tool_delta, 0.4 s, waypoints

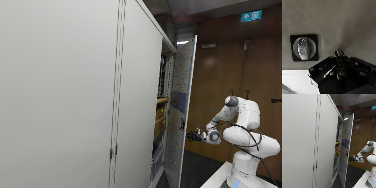R 528 521 1164, -98 -2 21, -3 100 -3, 0. Camera 686, 1 8 100, 100 -7 0

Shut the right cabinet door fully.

R482493607498512496499
